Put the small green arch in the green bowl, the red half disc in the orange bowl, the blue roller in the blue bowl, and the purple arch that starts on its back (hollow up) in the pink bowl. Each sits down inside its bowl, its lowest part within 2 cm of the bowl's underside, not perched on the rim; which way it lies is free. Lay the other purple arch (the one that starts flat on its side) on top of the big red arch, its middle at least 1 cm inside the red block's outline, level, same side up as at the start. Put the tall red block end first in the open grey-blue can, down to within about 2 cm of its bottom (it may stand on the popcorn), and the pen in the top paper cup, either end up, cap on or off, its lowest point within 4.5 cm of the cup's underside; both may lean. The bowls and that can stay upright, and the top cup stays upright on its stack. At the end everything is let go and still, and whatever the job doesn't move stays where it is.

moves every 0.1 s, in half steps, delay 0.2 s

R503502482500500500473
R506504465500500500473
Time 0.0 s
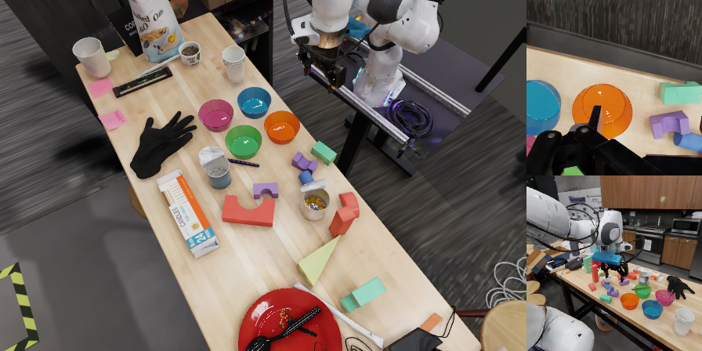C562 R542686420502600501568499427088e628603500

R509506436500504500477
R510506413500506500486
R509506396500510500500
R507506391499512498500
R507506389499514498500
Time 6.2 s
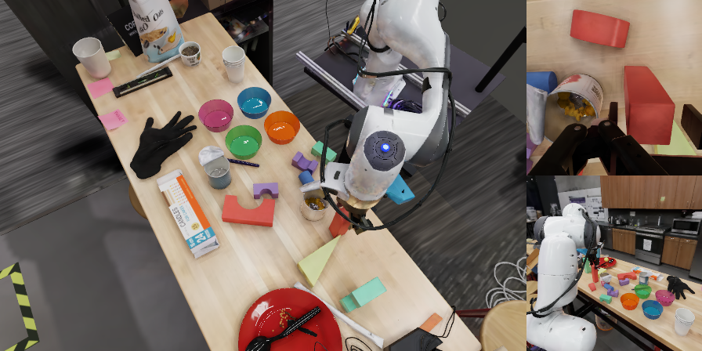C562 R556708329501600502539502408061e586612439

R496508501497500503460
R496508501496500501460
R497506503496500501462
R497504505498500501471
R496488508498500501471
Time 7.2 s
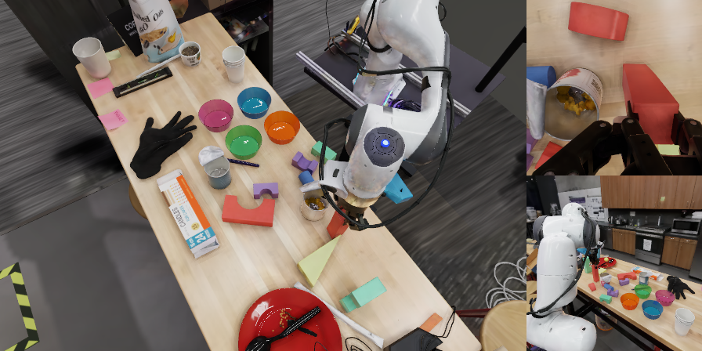C562 R554707328499600499537500407030e587611440

R499444517
R504464511502496493490
R506480506502496493490
R506488505502496493490
R506490505504496492490
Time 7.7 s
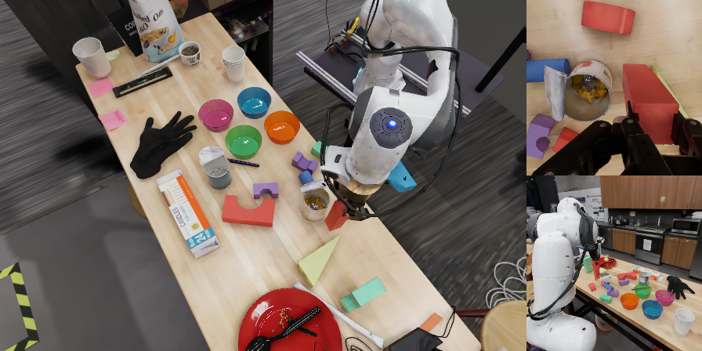C562 R552698331497600499536500407030e589608444

R506490505504496492490
R503488503502496493490
R501490497501496496490
R501494497
R503498497
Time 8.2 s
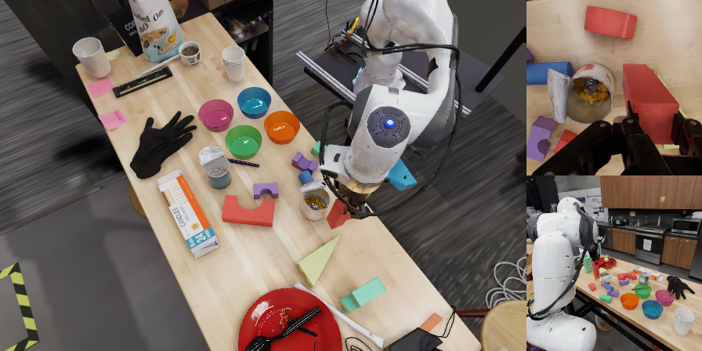C562 R553697332499600500537501407030e589608444

R503502497
R503504497
R499504496
R499504496
R497504497
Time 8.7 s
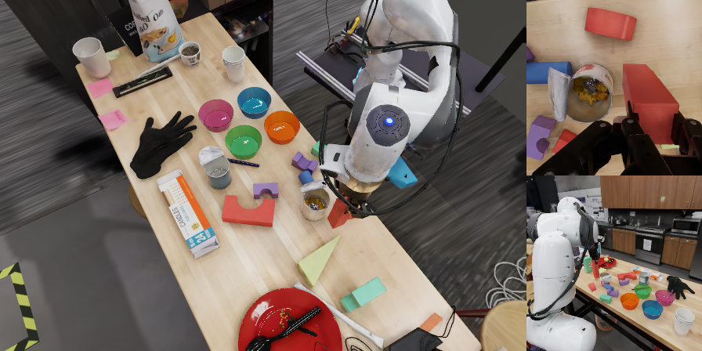C562 R553696332500600500538500408030e589608444

R499504496
R499502496
hold
hold
hold
hold
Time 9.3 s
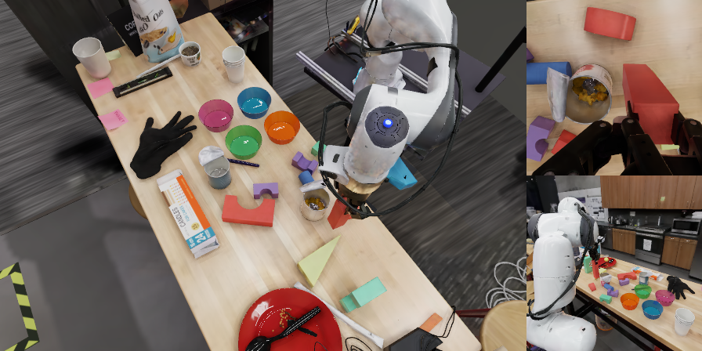C562 R553697331500600500538500408030e589609444

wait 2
R499482498
R499464496
R496438495
R494420495
R487410498500498500490
R480406502
R468412510500494500490
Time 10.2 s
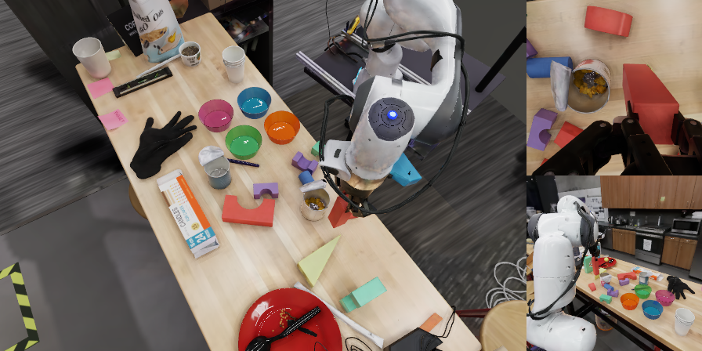C562 R552689330500600500538500408030e589609444

R455418516500494500490
R439434526499492498490
R428448531499494498490
R421466536501494497490
R422480537501494497490
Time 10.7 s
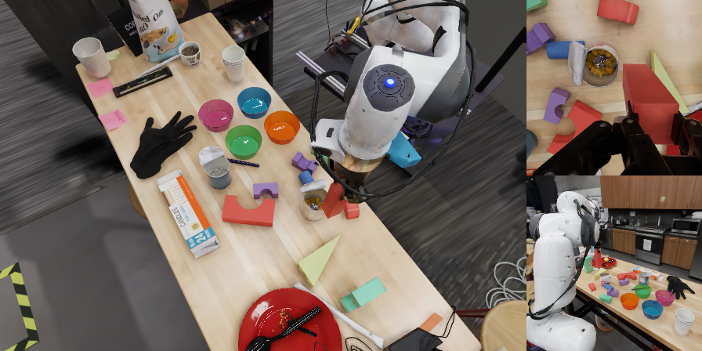C562 R543673333499600500541500409030e587609444

R422494537499492498490
R424504537499492496490
R424510537499492496490
R422512537499494498490
R422512537499494498490
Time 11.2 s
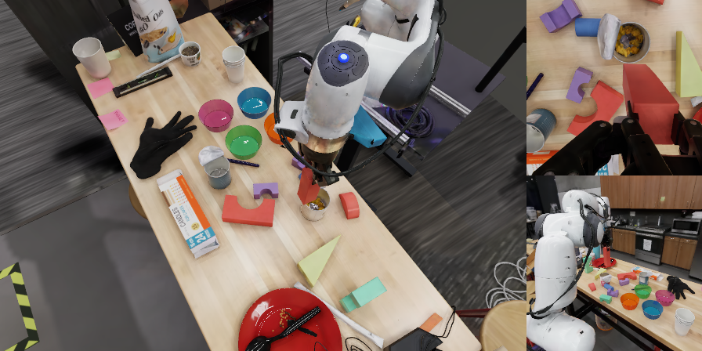C562 R527671341500600501544501410030e584609446

R421510536497494499490
R420510534497494499490
R420510534497494499490
R418510532497492499490
R418510532497492499490
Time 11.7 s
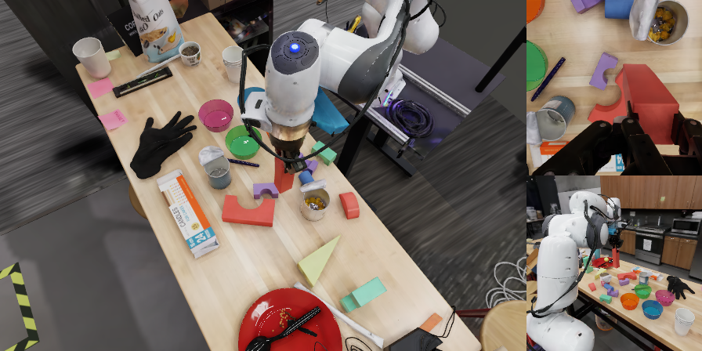C562 R514673349500600502546502411030e580610447

R417510530497494499490
R418510532497494499490
R418510532497494499490
R418510532497492499490
R418510532497492499490
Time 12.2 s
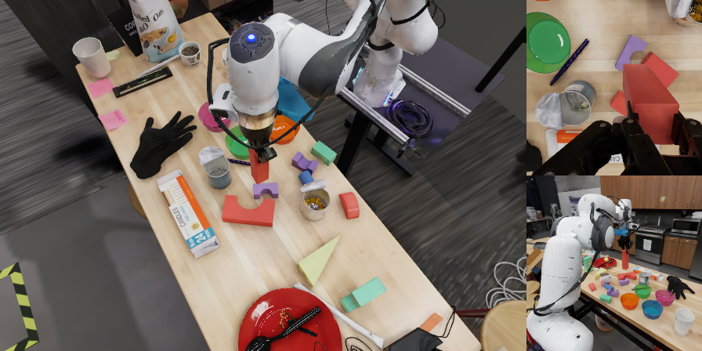C562 R498676357500600502549502413030e575612447

R416510533497494499490
R418508532497494499490
R424508530497494499490
R442504521
R452502515
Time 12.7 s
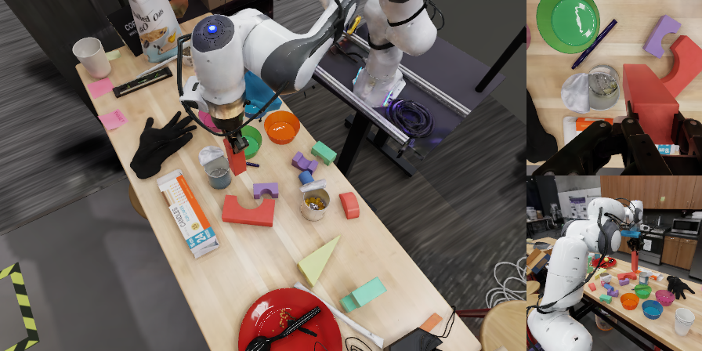C562 R481678365500600502552501414030e568616447

R459500511
R463500510
R467500508
R471500507
R475498506
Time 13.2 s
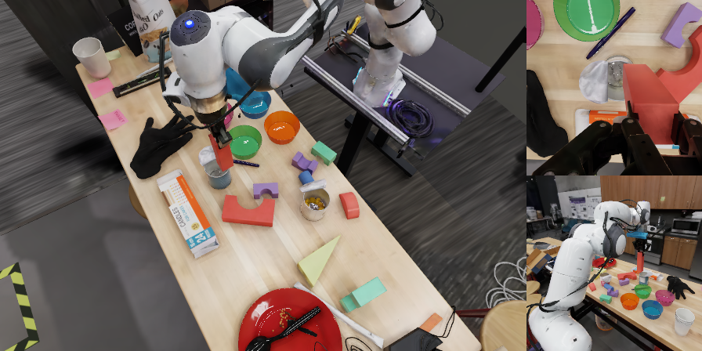C562 R474679369501600501553501415030e564619446

R478498505
R478498505
R478498505
R482498504
R486498502
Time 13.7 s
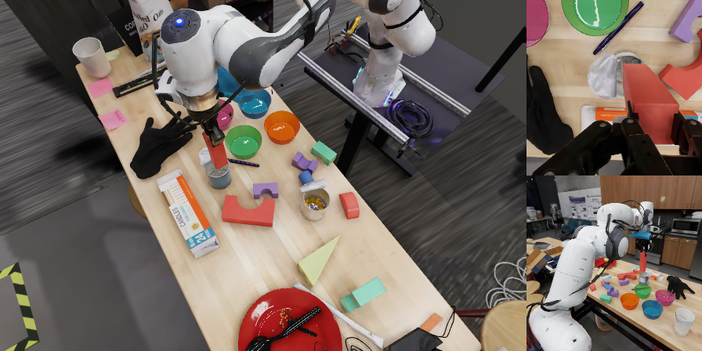C562 R470680370501600501553501415030e561621446

R492496501
R495496497
R497494499
R497494499
R497496499
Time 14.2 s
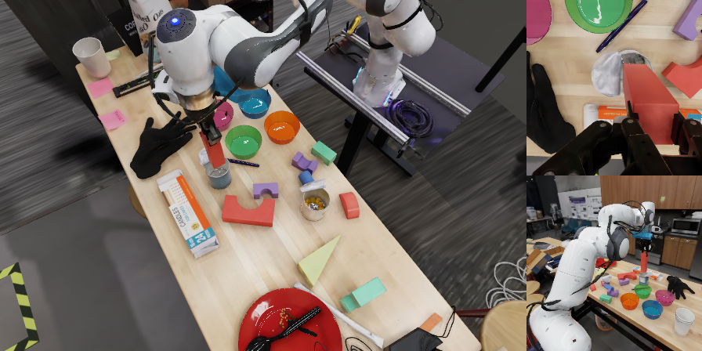C562 R468680371501600501553501415030e560622445

hold
hold
hold
hold
hold
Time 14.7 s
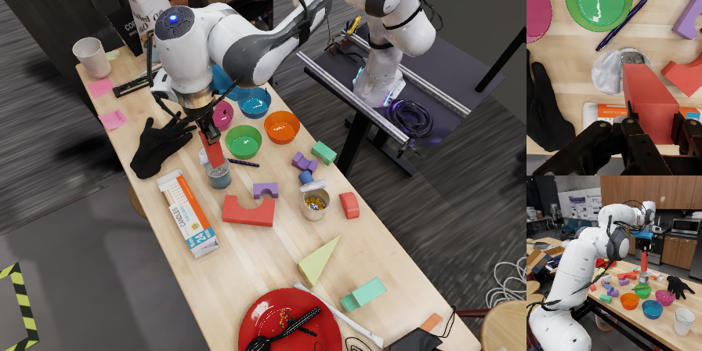C562 R468680371501600501553500415030e560623445

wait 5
R497510499
R495522497499502498490
R495536497
R495546497
R495556497
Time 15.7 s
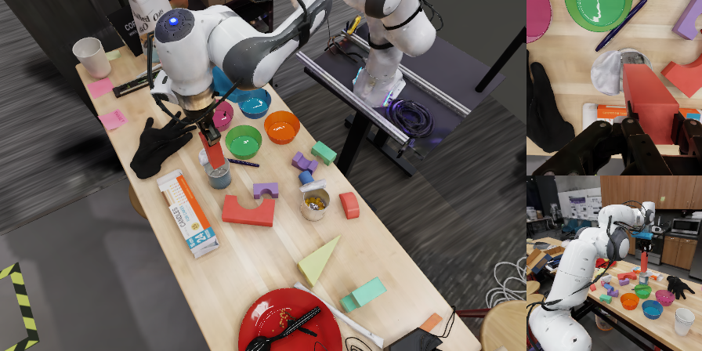C562 R468681371501600501553500415030e560623445

R497562497
R499570498
R500570500
R503554501
R503546503
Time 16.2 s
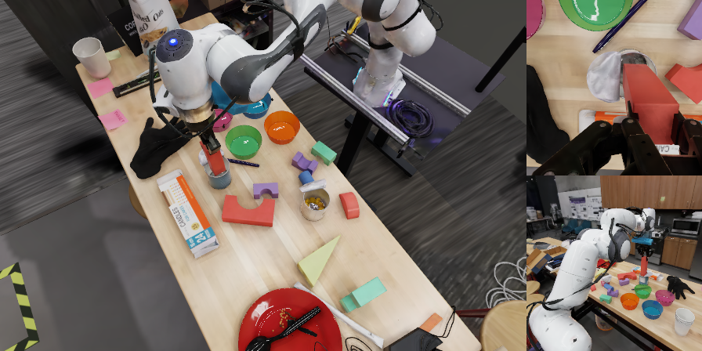C562 R467691370503600502553500415030e559625444

R503538503
R503536503
R505526503
R505524503
R504522501
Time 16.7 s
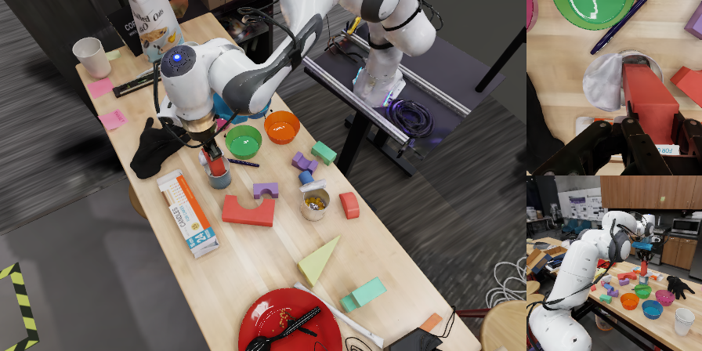C562 R467699370503600502553500415030e558625444

R503524501
R503524503
R503524501
R503524501
R503518501
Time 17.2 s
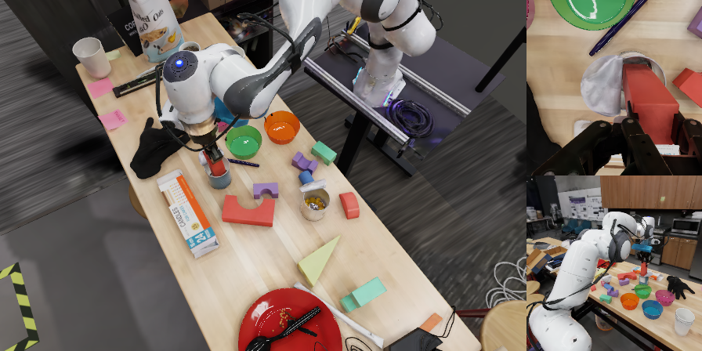C562 R467702370503600502553500415030e558625444

R503514501
R503510501499502503528
R504508501499502503528
R504506501499502503528
R505502503499502503520
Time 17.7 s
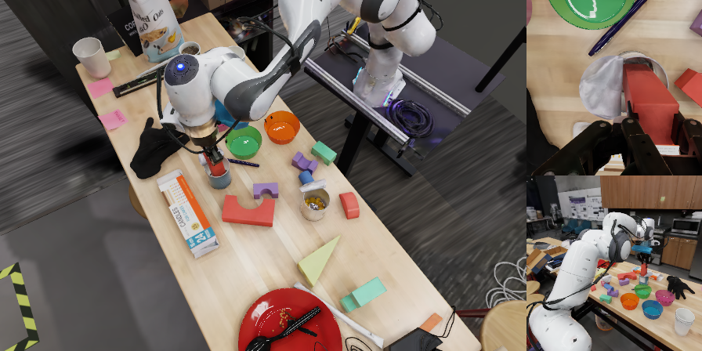C562 R467704370502600502553500415033e558625444

R506496505500502500511
R508492506
R506490505
R505494503
R505498503
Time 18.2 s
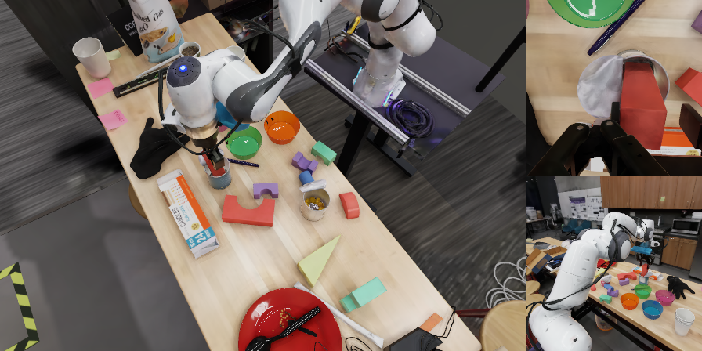C562 R467705370501600501553500415058e559625444

hold
hold
hold
hold
hold
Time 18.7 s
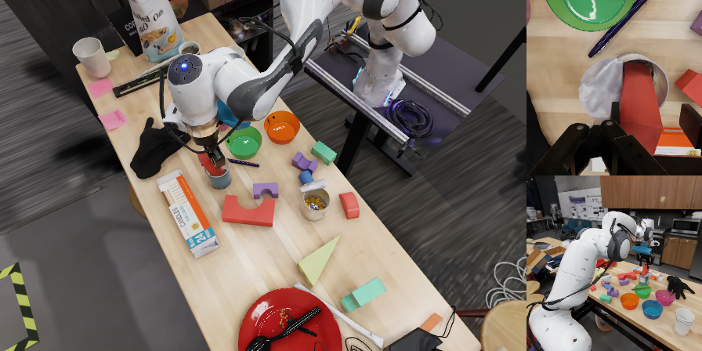C562 R467705370501600501552500415058e559624445

hold
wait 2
R497482499
R497462499
R501436497499502503500
R506414494499504503500
